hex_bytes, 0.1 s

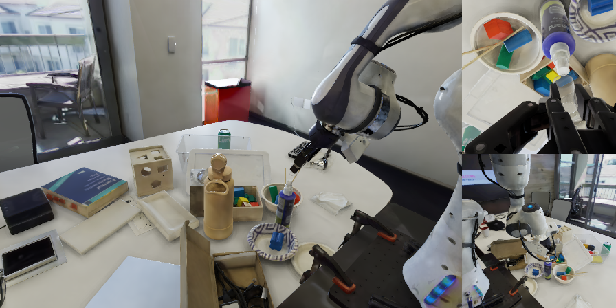R 212 392 689, -34 91 25, -61 -1 -79, 22. Camera 630, 2 46 89, 100 -4 0

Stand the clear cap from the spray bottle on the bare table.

8367047EF7CB7FF77CFF2
